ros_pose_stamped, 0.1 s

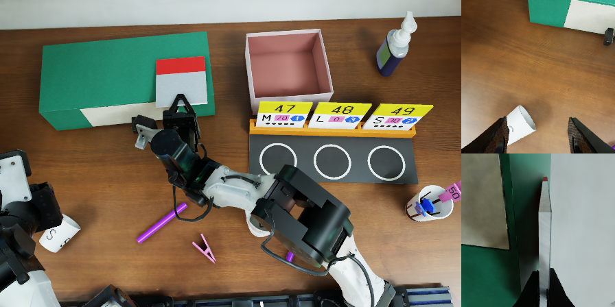R 448 124 127, 98 4 -18, 18 3 98, 5. L 212 361 242, 61 17 -78, 28 -96 1, 41. Camera 26 38 897, 35 -2 -93, -4 -100 1
right_pose: {position: {x: 0.4481, y: 0.1245, z: 0.1267}, orientation: {x: 0.527, y: 0.561, z: 0.456, w: 0.447}}
right_gripper: {position: 0.0053}
left_pose: {position: {x: 0.2120, y: 0.3612, z: 0.2416}, orientation: {x: -0.933, y: -0.135, z: -0.331, w: 0.045}}
left_gripper: {position: 0.0411}

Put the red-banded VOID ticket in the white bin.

right_pose: {position: {x: 0.4461, y: 0.1234, z: 0.1497}, orientation: {x: 0.527, y: 0.553, z: 0.466, w: 0.447}}
right_gripper: {position: 0.0000}
left_pose: {position: {x: 0.2121, y: 0.3610, z: 0.2418}, orientation: {x: -0.933, y: -0.135, z: -0.332, w: 0.045}}
left_gripper: {position: 0.0423}
